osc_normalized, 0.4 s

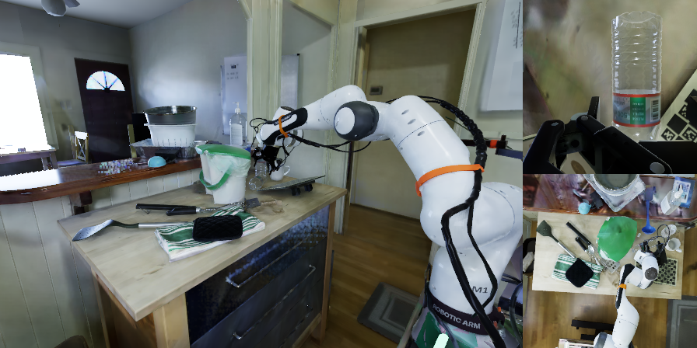R 832 -267 96, 48 -6 -87, -81 -40 -42, 84. Camera -3 635 403, 66 -71 -26, -73 -68 0

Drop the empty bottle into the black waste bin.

[-0.002, -0.004, 0.000, 0.000, 0.000, 0.000, -0.91]
